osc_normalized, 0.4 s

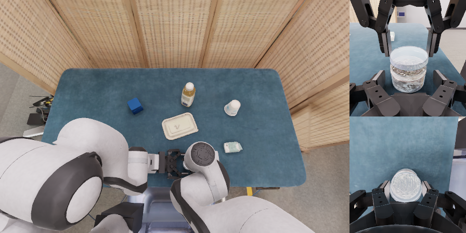R 320 -83 65, 0 0 -100, -100 -7 0, 56. L 318 -61 20, 8 -95 -31, -100 -8 1, 80. Camera 254 -7 852, 35 2 -94, 8 -100 0

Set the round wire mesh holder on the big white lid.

[0.007, 0.004, -0.001, 0.003, -0.005, 0.000, 0.63, -0.002, -0.003, 0.001, 0.000, 0.000, 0.000, -0.88]
